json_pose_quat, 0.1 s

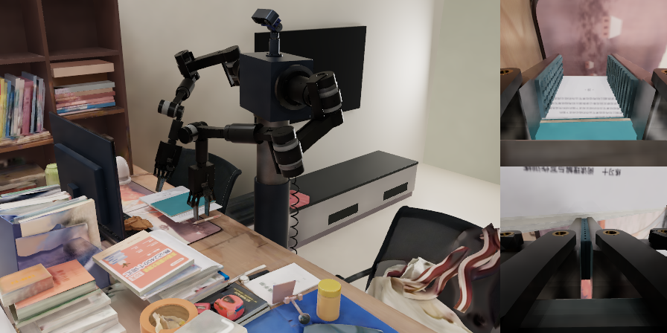R 507 -188 67, 36 9 -93, 89 26 37, 0. L 414 123 64, 1 -8 -100, 96 26 -1, 40. Base. Head 0 49. Camera 903 1716 863, -38 -86 -34, -92 40 0
{"right": {"position": [0.507, -0.188, 0.067], "rotation": [0.116, 0.592, 0.784, 0.148], "gripper": 0.000}, "left": {"position": [0.414, 0.123, 0.064], "rotation": [0.030, 0.606, 0.794, -0.028], "gripper": 0.040}, "base": [0.000, 0.000, 0.000], "head": [-0.001, 0.857]}

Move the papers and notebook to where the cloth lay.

{"right": {"position": [0.474, -0.155, 0.070], "rotation": [0.122, 0.618, 0.763, 0.144]}, "left": {"position": [0.401, 0.161, 0.068], "rotation": [0.030, 0.632, 0.774, -0.028], "gripper": 0.041}, "head": [0.000, 0.855]}
